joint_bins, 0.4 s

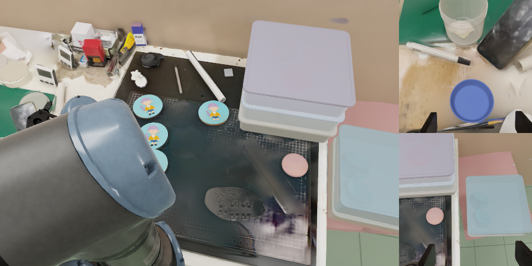R joints -71 -54 -113 -78 82 15, 373 -303 420, 44 1 -90, 2 -100 0, 88. L joints -47 -88 -149 -11 112 -43, 305 485 84, 0 50 -86, 100 0 0, 88. Camera -6 10 875, 52 13 -85, 25 -97 0

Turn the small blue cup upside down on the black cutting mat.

134 128 122 134 135 134 255 136 112 127 147 125 136 255
